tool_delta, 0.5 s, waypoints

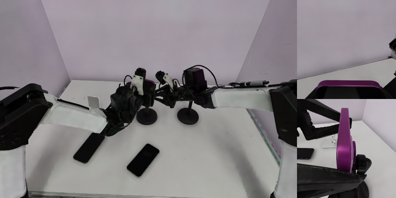R 34 451 553, -86 36 36, 36 -5 93, 24. L -7 397 559, 37 -5 93, 93 5 -36, 71. Camera 645, 1 65 76, 100 -1 0

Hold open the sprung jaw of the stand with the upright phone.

R473503478499493506476 L497472501491499503459
